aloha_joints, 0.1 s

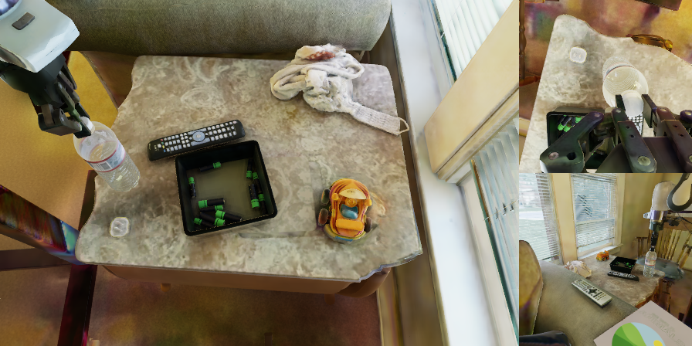R joints 5 9 -1 -158 -1 168 -7, 384 30 210, 0 0 -100, -24 97 0, 27. Camera 638 -285 623, 2 46 -89, 100 -7 -1
[0.095, 0.161, -0.023, -2.758, -0.019, 2.927, -0.130, 0.30]

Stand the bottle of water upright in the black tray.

[0.084, 0.078, -0.030, -2.616, -0.009, 2.704, -0.161, 0.00]
